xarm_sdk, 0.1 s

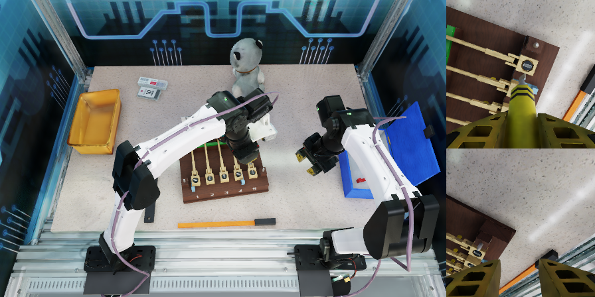R 232 -234 160, 6 24 -97, -80 -57 -19, 27. L 255 -59 183, 6 -23 -97, -88 -47 5, 21. Camera -173 7 956, 50 0 -87, -1 -100 0
right.set_servo_cartesian([231.7, -234.0, 160.4, -168.9, 8.9, -53.0])
right.set_gripper_position(245)
left.set_servo_cartesian([254.7, -59.5, 183.1, 176.9, -13.5, -61.4])
left.set_gripper_position(188)

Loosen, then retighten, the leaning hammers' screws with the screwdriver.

right.set_servo_cartesian([231.5, -263.9, 142.9, -173.2, -3.7, -44.9])
right.set_gripper_position(235)
left.set_servo_cartesian([246.7, -36.8, 157.5, 180.7, -4.1, -63.0])
left.set_gripper_position(0)
